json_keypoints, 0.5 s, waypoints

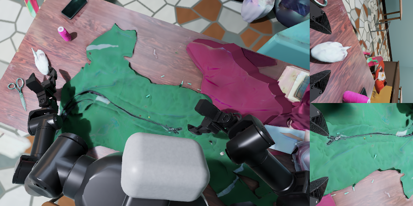R 314 -86 210, 9 46 -88, 98 -19 0, 85. L 278 705 71, 63 68 -38, 74 -68 -1, 77. Camera 137 23 1185, 17 7 -98, 37 -93 0
{"right": {"points": [302.6, -141.5, 316.4, 262.1, -76.3, 210.3, 365.3, -96.3, 210.7]}, "left": {"points": [203.4, 622.7, 116.0, 314.1, 671.8, 70.4, 242.7, 737.5, 71.1]}}

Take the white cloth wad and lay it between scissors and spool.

{"right": {"points": [302.5, -141.5, 316.5, 262.3, -76.3, 210.2, 365.3, -96.5, 210.7]}, "left": {"points": [187.2, 606.2, 155.8, 298.8, 654.2, 110.5, 226.9, 721.2, 111.1]}}
